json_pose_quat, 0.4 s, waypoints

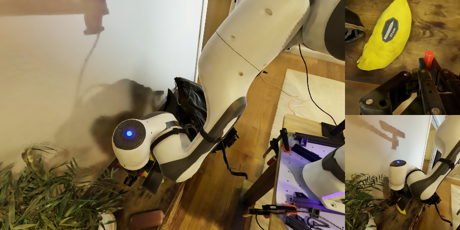R 602 268 154, 18 -8 -98, -5 100 -9, 11. Camera 369 430 782, 31 -58 -76, -88 -47 0
{"arm": {"position": [0.602, 0.268, 0.154], "rotation": [0.087, -0.027, 0.995, -0.042], "gripper": 0.011}}

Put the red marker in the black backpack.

{"arm": {"position": [0.574, 0.156, 0.272], "rotation": [-0.098, -0.148, 0.969, -0.170], "gripper": 0.000}}
